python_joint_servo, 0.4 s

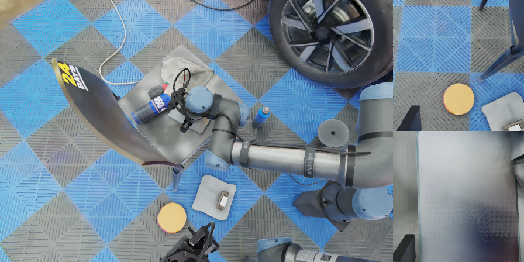R joints -58 -117 -90 -54 82 17, 666 -23 445, 19 -5 -98, 21 -97 9, 87. L joints -44 -53 -110 -84 71 40, 370 299 756, 49 3 -87, 3 -100 -2, 88. Camera 400 207 1383, 22 -21 -95, -70 -72 0
right.servo_j([-1.018, -2.049, -1.578, -0.944, 1.433, 0.304])
right.gripper.move(0.087)
left.servo_j([-0.769, -0.926, -1.923, -1.467, 1.241, 0.692])
left.gripper.move(0.088)

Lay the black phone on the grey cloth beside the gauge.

right.servo_j([-1.019, -2.057, -1.581, -0.933, 1.433, 0.303])
right.gripper.move(0.047)
